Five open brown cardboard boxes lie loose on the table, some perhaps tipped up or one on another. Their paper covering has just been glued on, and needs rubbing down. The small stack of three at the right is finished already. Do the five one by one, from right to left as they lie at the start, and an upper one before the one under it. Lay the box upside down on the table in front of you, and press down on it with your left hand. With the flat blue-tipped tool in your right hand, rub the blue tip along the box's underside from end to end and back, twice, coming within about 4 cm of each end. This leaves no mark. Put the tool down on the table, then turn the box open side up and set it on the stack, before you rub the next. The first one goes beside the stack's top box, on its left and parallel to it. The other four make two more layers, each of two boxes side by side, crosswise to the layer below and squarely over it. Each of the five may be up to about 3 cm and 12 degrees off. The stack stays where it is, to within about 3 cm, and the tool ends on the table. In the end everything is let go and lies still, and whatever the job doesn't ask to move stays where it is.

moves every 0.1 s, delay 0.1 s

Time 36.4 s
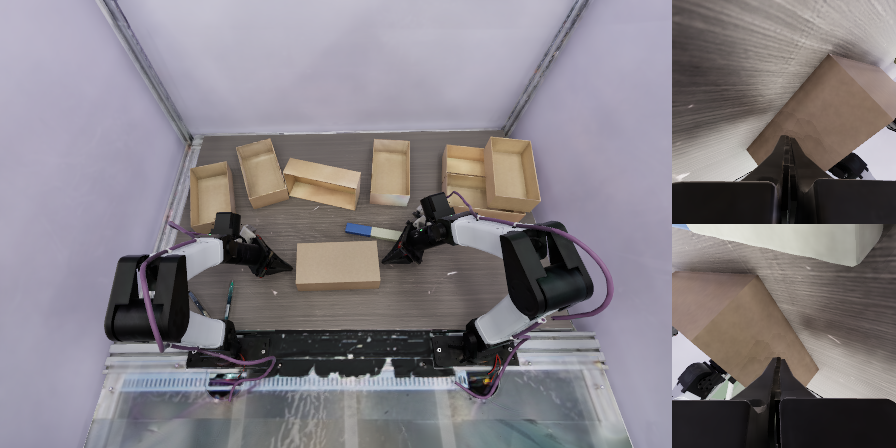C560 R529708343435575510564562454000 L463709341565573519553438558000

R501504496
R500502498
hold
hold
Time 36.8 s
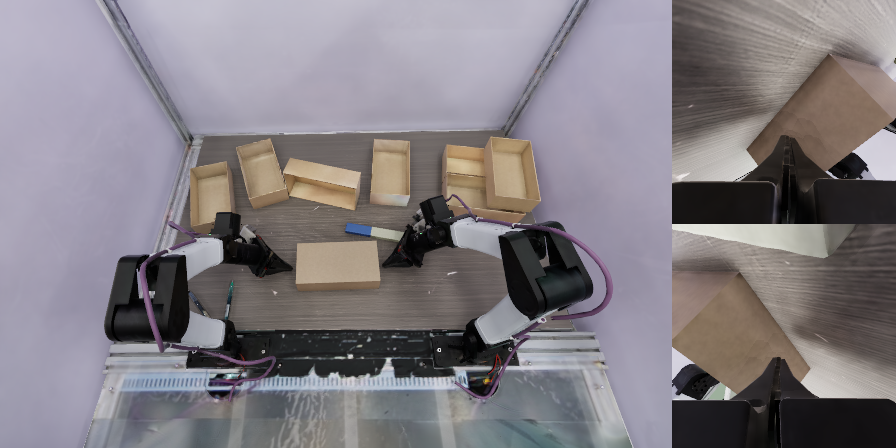C560 R529709341436576509565560453000 L463709341565573519553438558000

hold
R496498504500501500500 L504499504500498501500
R491497509501503499500 L507500508501496501500
R487495509501503499500 L510499507501496501500
R485491509502503500500 L512497505501496501500
R486487507501503500500 L511495499499496501500
R487484504500503500500 L511493494498497501500
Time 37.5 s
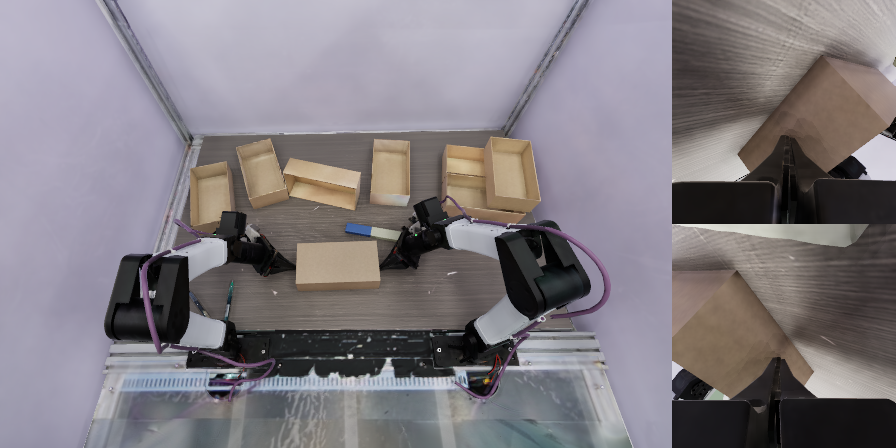C560 R526710340438578508566558453000 L466709342564574519553439558000

R487481504 L511492493498498500500
R484477504501501503500 L513491491498499498500
R484474502501499505500 L513488489496501495500
R484472501501498507500 L514485487495502493500
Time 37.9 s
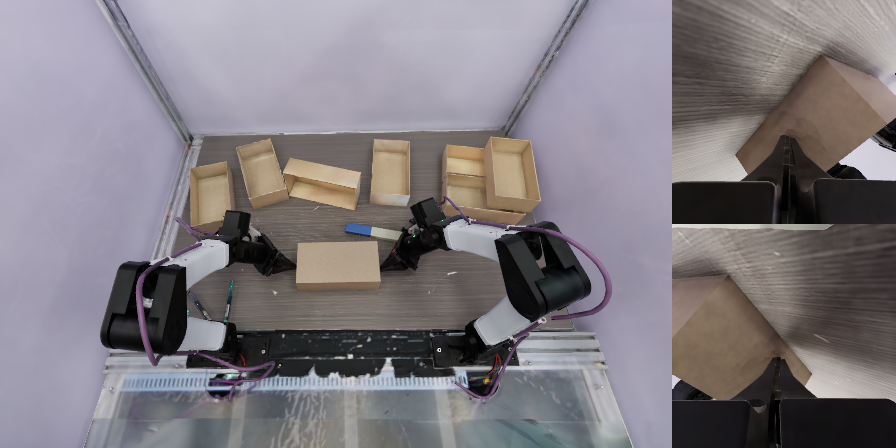C560 R527711339442581507568553450000 L467708342559578521556442559000

R484459501501497508500 L514473486494502492500
R484447503501498508500 L514461487495503492500
R481430507507494513500 L516443491503508489500
R479419509513489517500 L518432495510514487500
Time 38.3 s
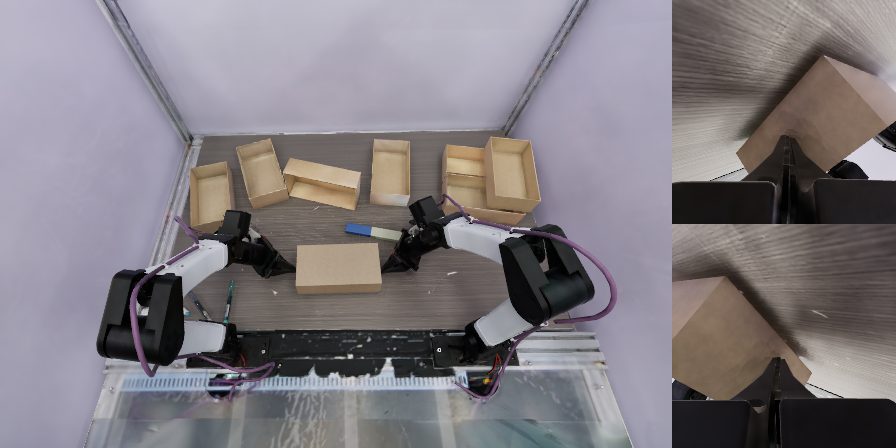C560 R527707337444583504570549448000 L467705339558579518556444561000

R475419514528481526500 L519432498524526482500
R473420518540474533500 L521434501535536478500
R474431517555465537500 L521450502550545476500
R475440516568459538500 L520462504562550476500
